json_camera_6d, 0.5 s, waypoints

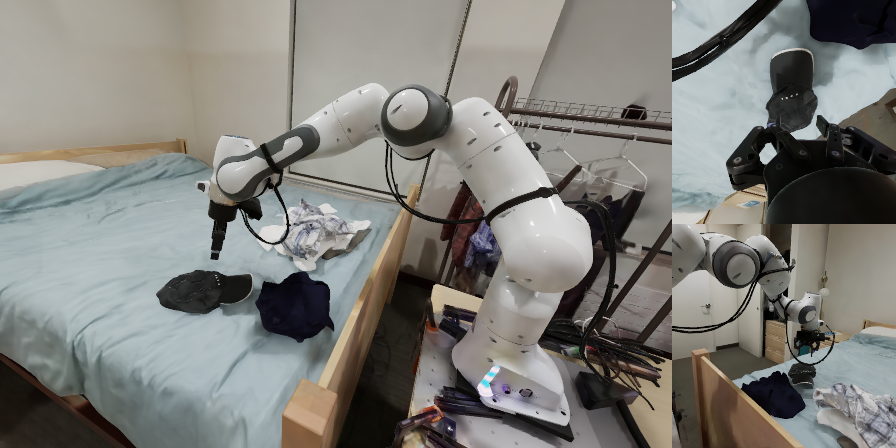R -364 82 771, -31 90 32, 33 41 -85, 66. Camera 587, 10 -91 -41
{"arm": {"position": [-0.364, 0.082, 0.771], "rotation": [0.892, 0.159, 0.423, 0.328, 0.415, -0.849], "gripper": 0.066}}

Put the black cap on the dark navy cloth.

{"arm": {"position": [-0.414, 0.198, 0.817], "rotation": [0.837, 0.131, 0.532, 0.443, 0.409, -0.798], "gripper": 0.067}}
